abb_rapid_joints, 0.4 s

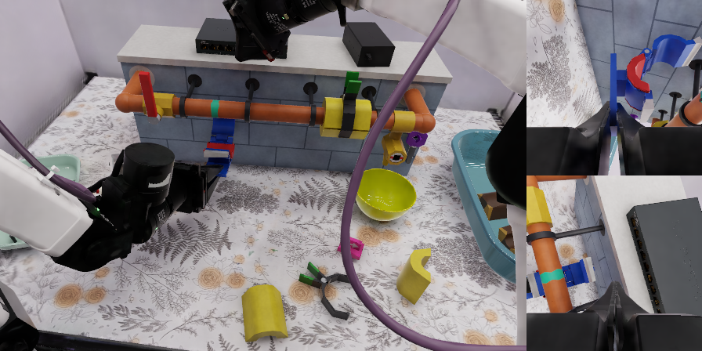R joints 39 120 123 -37 -22 -35, 424 92 269, 37 77 -52, 92 -23 31, 0. L joints -37 83 16 47 -27 -102, 320 121 103, 94 -14 -32, 33 0 94, 6. Camera -113 2 519, 72 5 -69, 11 -99 4
T_ROB_R: MoveAbsJ [38.6,120.4,123.4,-36.8,-22.1,-34.8], vmax, fine, tool0;
T_ROB_R: g_MoveTo 0.0;
T_ROB_L: MoveAbsJ [-37.2,83.5,15.8,46.6,-27.0,-102.5], vmax, fine, tool0;
T_ROB_L: g_MoveTo 5.9;

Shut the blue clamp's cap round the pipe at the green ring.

T_ROB_R: MoveAbsJ [38.6,120.2,123.1,-36.9,-22.1,-35.0], vmax, fine, tool0;
T_ROB_L: MoveAbsJ [-35.9,82.4,12.9,58.9,-26.7,-94.6], vmax, fine, tool0;
T_ROB_L: g_MoveTo 0.0;
